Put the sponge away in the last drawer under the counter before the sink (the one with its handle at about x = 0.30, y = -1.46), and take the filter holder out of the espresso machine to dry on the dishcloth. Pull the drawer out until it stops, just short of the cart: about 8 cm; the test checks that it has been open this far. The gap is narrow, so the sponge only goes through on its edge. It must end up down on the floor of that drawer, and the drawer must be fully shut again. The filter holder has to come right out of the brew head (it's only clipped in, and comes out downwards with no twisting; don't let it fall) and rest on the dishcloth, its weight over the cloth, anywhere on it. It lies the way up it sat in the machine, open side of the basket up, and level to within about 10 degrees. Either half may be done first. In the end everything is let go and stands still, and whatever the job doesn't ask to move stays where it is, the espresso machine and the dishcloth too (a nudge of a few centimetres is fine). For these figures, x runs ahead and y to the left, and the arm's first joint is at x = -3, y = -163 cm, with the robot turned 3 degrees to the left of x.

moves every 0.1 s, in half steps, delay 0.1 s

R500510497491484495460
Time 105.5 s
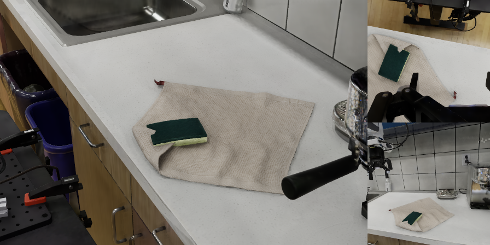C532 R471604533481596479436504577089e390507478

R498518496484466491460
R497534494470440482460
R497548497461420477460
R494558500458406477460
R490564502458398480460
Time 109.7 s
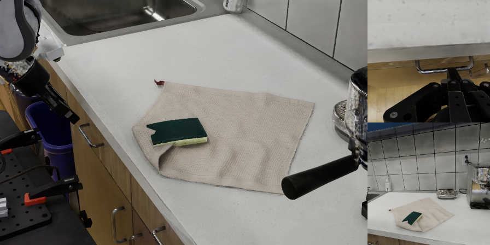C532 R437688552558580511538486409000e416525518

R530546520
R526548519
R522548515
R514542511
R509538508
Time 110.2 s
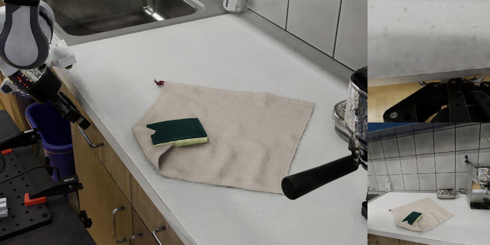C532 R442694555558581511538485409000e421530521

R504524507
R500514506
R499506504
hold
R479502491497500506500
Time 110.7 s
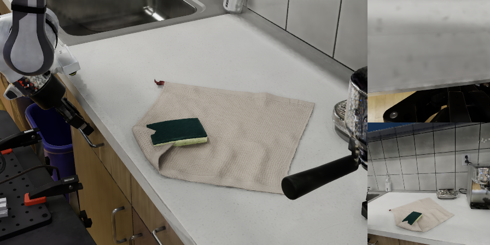C532 R443698556558581511537485408000e424534524

R458502480495500511500
R436504469491500519500
R414506457488500524500
R394506446485500530500
R384506439482500533500
R387506442482500533500
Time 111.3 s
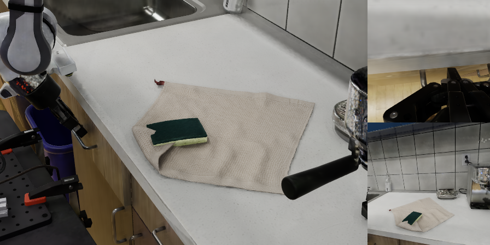C532 R437699553553584509538485409000e423533523

R397504446484500529500
R421500458488500522500
R443500470491500516500
R458500477492500514500
R466498481493500513500
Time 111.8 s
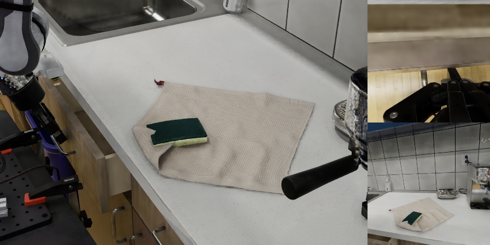C532 R427699548545589505540484410000e422532523

R467498482495500511500
R467498482493500510500
R470498485495500509500
R476498488496500507500
R483498492
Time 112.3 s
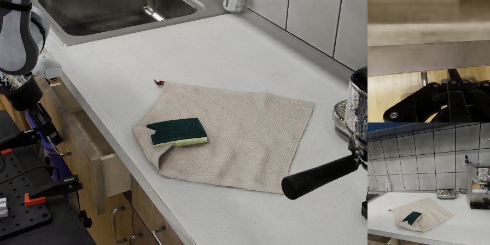C532 R425700547542591503540484410000e422531522

R487498493
R487498493
R487498493
R487498493
R487498493
R487498493
R487498493
R487498493
R487498493
R487498493
R483476492
R480454489
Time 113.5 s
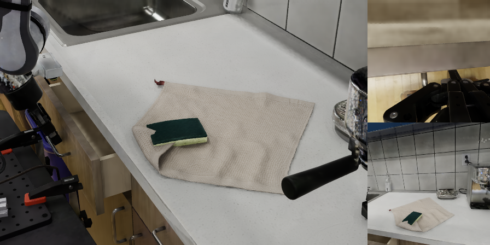C532 R425699547541591502540484410000e421529520

R478414488
R481380485501502499500
R509362476510526490540
R550350476518550478540
R581358470525574471540
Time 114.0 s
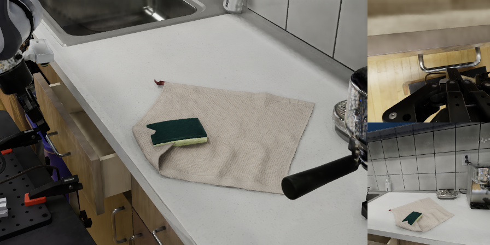C532 R420685543538592497529485405013e412520511

R592372464529588470540
R595390461530596468540
R594404459530600465540
R592416458529604461540
R591424459527604460538
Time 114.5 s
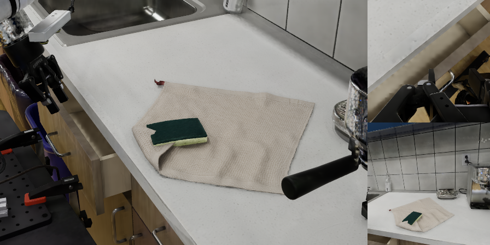C532 R432669538545588487475498403055e398510495

R587434461527606460529
R587440464526606458519
R587444469524606457510
R586448474521606457500
R583454477520606456500
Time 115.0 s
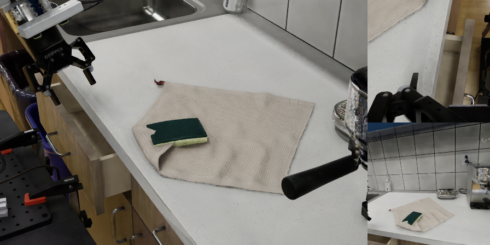C532 R446659530548581466419525447088e394508490

R581460478520606456500
R577470480516606454500
R574476480514606453500
R573480481511606453500
R573484481510606452500
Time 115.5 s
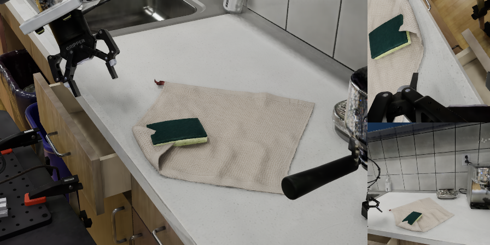C532 R457654525539576448414551510088e400510493

R573486481507608452500
R572486483504608449500
R572486483500606448500
R570488484497606448500
R567490484494606448500
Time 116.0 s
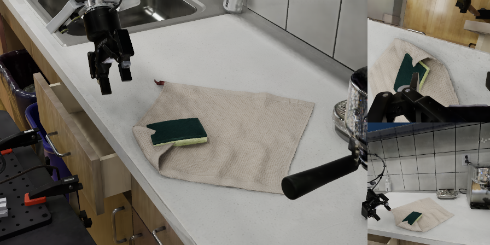C532 R467652521519572434456567560088e411514499

R567490484492606448500
R566490483489604448500
R565490484486604448500
R565488484482604447500
R563488486479604450500
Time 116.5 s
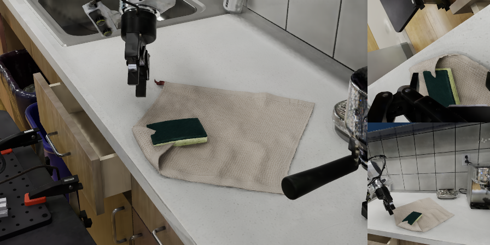C532 R476652518497570429516571569088e421519503

R563488486476604450500
R563488486475604451500
R560490486470606453500
R560488486469606454500
R559488487466604457500
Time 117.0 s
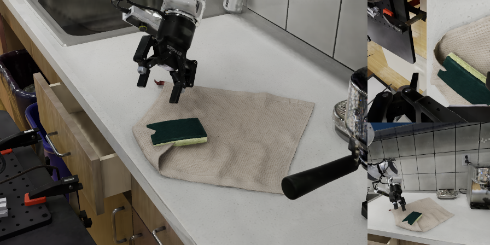C532 R487653514469569435576559527088e432528506

R561488488465604458500
R561486488462604461500
R561486488461604466500
R561486488458604469500
R559486490458604471500
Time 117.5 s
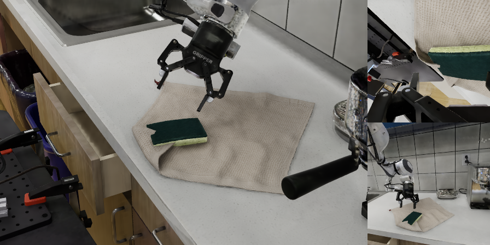C532 R497653511448571452585537462088e442536507

R559486490457600476500
R558484491457598479500
R551484493461586483500
R544484497464576485500e525548518
R533482501470558491500e515542528
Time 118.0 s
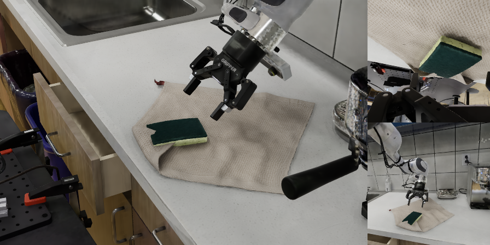C532 R506654508437573473554516417088e449544505

R524480504473544494500
R517480508476532496500
R512480511480526498500
R505478510483516500500
R500478508484508502500e494522538
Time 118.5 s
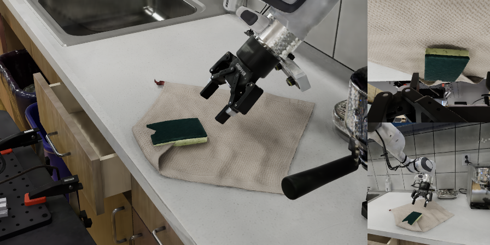C532 R511655507436575485529505404088e451548507

R496476510487504505500
R496476510487502505500
R496476510490500505500
R496476507490500505500
R496480507493500504500
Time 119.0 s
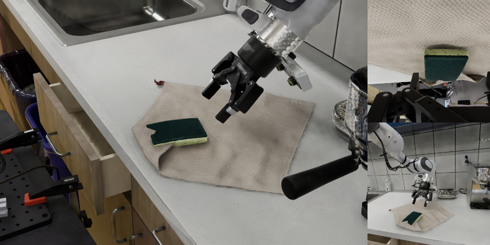C532 R512654507435574483527502404088e450549509

R497486506494502503500
R497494503
hold
hold
hold
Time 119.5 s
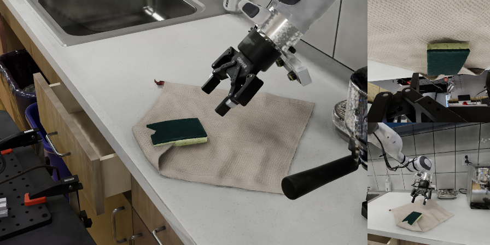C532 R511652508434573481527499404088e450551511

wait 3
R493516499
R486534495
R479550493
R476564491e487518537
R476564494e481520546
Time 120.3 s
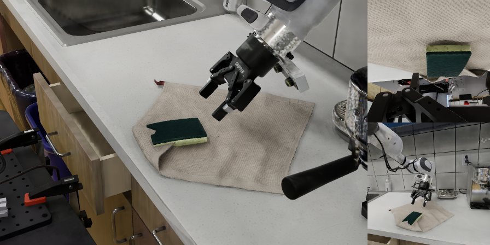C532 R509656508432572483525500403088e450552512

R479556491501494496500
R480548489501492496500
R483540489501494496500
R488528489503494494500e482506530
R494518489504496496500e484504526
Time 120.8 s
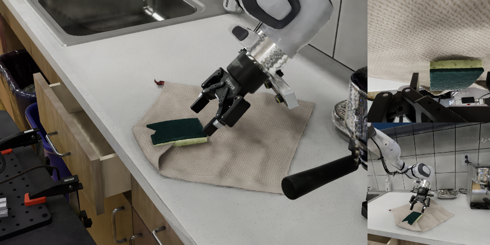C532 R505663508432571482525499403088e449555517

R500512489503494494500
R498512490501494496500
R498512490503496497460
R497512492503496497460
R500510492503496497460
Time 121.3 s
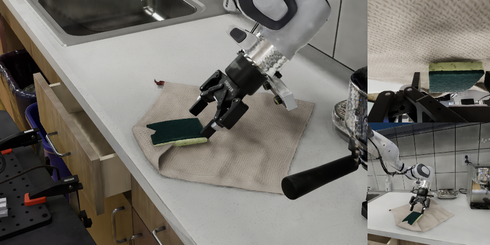C532 R505664507433572482526500403075e447556520

R498506496503498497460
R499504499501498499460
R500504500501500499460
R500502500501500499460
hold
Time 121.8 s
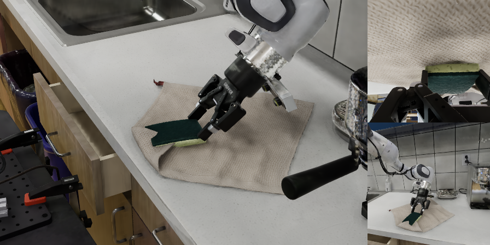C532 R505665506434573481527500404066e447556521

hold
hold
hold
hold
hold
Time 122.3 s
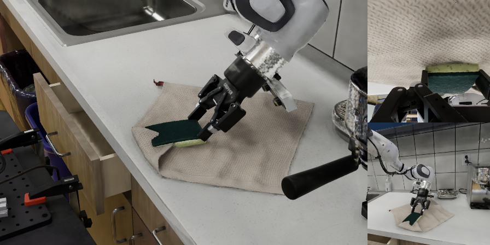C532 R505665506434573482527500404066e447556520

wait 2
R516488507
R530476512
R537452513
R539428512e507516501
R527422509e502514507
R517422505497502506490
